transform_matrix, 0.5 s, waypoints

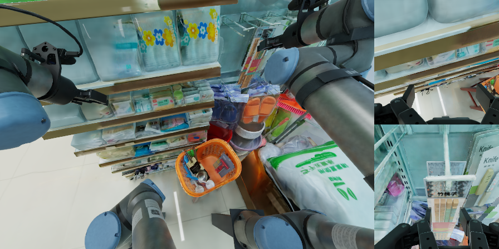R 631 -296 1346, 76 21 -62, 26 -96 0, 43. L 380 347 1271, 48 0 -88, -1 -100 -1, 87. Camera 70 7 1602, 56 2 -83, 3 -100 -1
right matrix: 0.596 0.265 0.758 0.631 0.167 -0.964 0.205 -0.296 0.785 0.004 -0.619 1.346; gripper: 0.043
left matrix: 0.876 -0.010 0.483 0.380 -0.014 -1.000 0.004 0.347 0.482 -0.011 -0.876 1.271; gripper: 0.087

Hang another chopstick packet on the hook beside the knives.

right matrix: 0.594 0.263 0.760 0.646 0.166 -0.965 0.205 -0.291 0.787 0.005 -0.616 1.343; gripper: 0.004
left gripper: 0.088
